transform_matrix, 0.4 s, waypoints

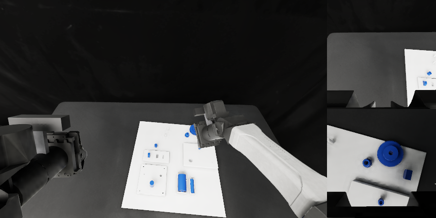R 435 -176 69, 37 6 -93, 17 -99 0, 29. L 341 248 235, 76 -1 -64, -2 -100 0, 27. Camera 187 33 632, 63 -6 -77, -5 -100 4
right matrix: 0.914 0.165 0.371 0.435 0.152 -0.986 0.064 -0.176 0.376 -0.002 -0.927 0.069; gripper: 0.029
left matrix: 0.645 -0.017 0.764 0.341 -0.013 -1.000 -0.011 0.248 0.764 -0.003 -0.645 0.235; gripper: 0.027

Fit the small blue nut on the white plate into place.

right matrix: 0.914 0.182 0.362 0.437 0.171 -0.983 0.063 -0.172 0.367 0.005 -0.930 0.047; gripper: 0.030
left matrix: 0.646 -0.012 0.763 0.341 -0.012 -1.000 -0.005 0.248 0.763 -0.006 -0.646 0.235
